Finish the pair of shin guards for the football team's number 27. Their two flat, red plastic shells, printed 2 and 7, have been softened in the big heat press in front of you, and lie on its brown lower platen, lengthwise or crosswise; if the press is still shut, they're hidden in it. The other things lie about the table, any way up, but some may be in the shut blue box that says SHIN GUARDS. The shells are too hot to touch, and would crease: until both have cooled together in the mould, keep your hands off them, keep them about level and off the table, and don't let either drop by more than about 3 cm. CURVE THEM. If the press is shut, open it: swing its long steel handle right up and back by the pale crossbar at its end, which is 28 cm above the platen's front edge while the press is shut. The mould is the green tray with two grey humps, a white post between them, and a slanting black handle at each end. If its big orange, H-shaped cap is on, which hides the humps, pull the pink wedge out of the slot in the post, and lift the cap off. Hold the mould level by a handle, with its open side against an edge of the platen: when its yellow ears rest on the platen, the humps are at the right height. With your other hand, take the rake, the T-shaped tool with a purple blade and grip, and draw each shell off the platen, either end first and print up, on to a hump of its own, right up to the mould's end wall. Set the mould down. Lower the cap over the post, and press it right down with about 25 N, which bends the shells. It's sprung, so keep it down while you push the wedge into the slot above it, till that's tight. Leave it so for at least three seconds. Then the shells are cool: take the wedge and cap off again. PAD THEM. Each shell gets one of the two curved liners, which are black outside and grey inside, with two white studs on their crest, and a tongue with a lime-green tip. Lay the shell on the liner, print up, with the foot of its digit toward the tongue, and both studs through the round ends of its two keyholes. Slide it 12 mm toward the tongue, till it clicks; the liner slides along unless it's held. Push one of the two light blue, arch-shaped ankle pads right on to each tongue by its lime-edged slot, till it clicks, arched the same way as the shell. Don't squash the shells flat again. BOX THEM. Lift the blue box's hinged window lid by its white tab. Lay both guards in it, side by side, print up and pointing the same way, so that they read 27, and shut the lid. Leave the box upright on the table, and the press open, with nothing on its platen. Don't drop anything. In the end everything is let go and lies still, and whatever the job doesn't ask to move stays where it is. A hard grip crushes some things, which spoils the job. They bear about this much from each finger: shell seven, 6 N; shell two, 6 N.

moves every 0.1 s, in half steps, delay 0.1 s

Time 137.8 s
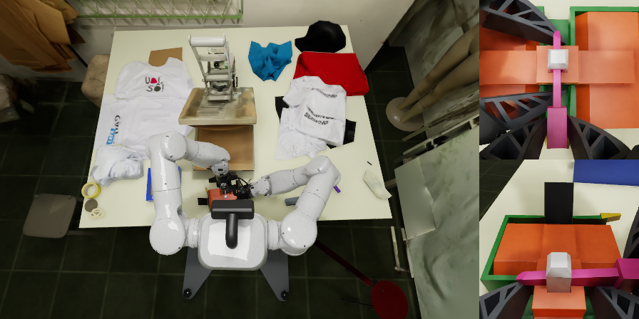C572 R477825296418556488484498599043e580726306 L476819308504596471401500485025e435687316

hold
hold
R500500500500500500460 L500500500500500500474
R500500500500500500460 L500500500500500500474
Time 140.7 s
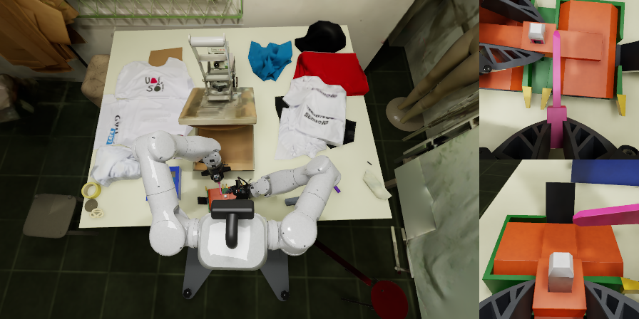C572 R477825296418556489485498599032e580726305 L467810316507595471403500476014e426680312

L480478493502490498490
L480478491500490498490
L480480493500492498490
L482482493502492500490
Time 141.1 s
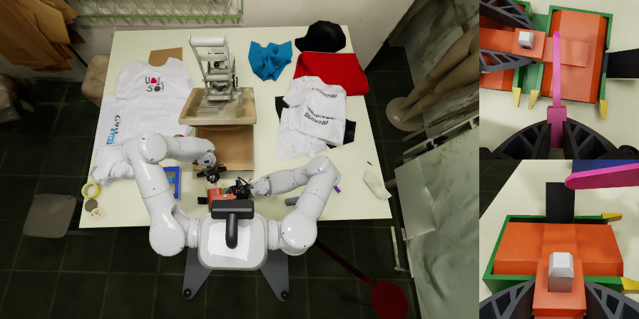C572 R477825296418556489485498599032e580726305 L463806314509595472404501471014e421676309

L488486495502494500490
L488486495500494498490
L486488495500494498490
L488486495500494498490
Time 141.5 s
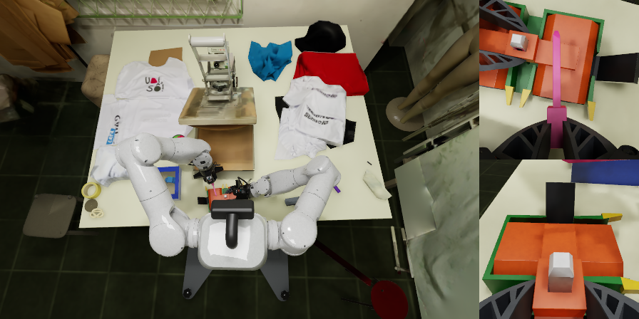C572 R477825296418556489485498599032e580726305 L460804313511596473406501467014e418673307

L490488495500494498490
L492488496
L492490494500496500490
L494490496500496500490
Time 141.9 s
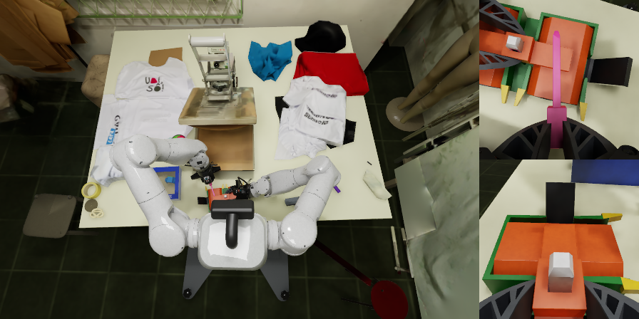C572 R477825296418556489485498599032e580726305 L458802312512596473407501464014e415672305

L492492498500496500490
L494492498502496498490
L494494496
L496494498500496498490
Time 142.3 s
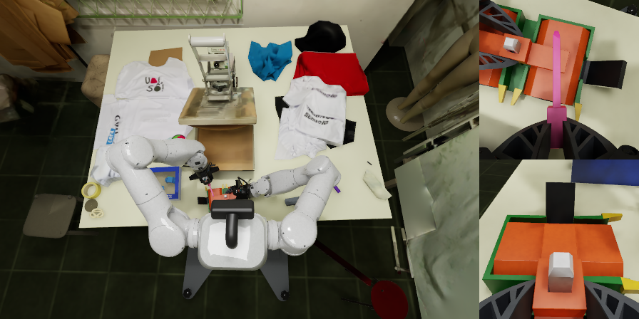C572 R477825296418556489485498599032e580726305 L456801311512596474407502463014e413670303

L496494498
L496494498
L496494496500498500490
L496494496
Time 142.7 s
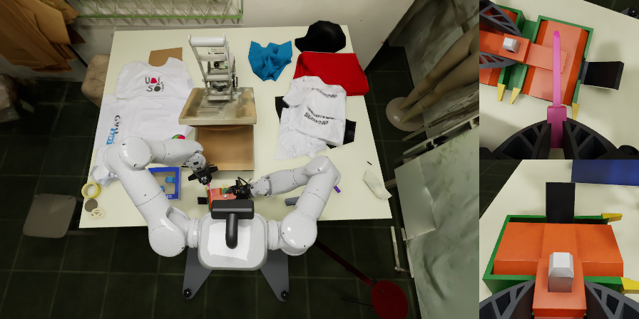C572 R477825296418556489485498599032e580726305 L455800311513596474408502461014e412670302

L496494498500496500490
L496494498
L494494498
L494494498500496500490
